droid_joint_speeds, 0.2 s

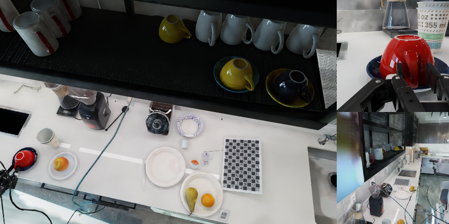R joints 80 64 -4 -101 -90 94 -15, 380 460 38, 98 -19 -1, -19 -98 0, 34. Camera 321 -417 1199, 46 13 -88, 25 -97 -1

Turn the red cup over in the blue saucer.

[0.01, 0.03, -0.01, 0.04, 0.01, -0.03, -0.01, 1.00]
